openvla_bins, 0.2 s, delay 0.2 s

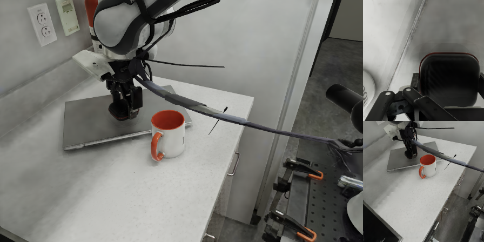R -163 -30 738, -8 81 58, -67 -47 57, 73. Camera 667, 0 -79 -61

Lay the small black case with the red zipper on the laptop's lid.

128 135 134 128 128 128 101
